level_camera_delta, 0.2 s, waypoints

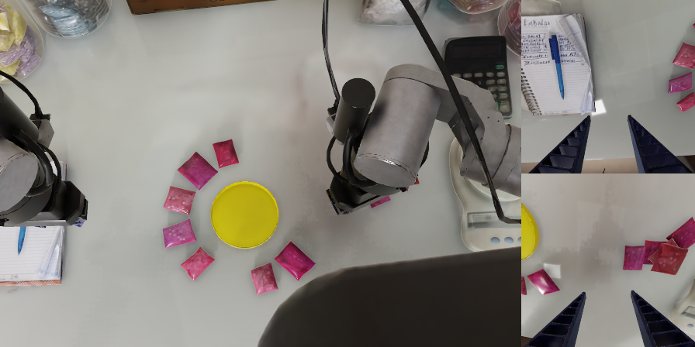R 160 833 203, -1 100 0, 90 1 43, 59. L -292 797 162, 0 100 0, 100 0 2, 51. Camera 919, 0 96 28, 100 0 0

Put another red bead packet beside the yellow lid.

R551493539500517500501 L500500500500500500501
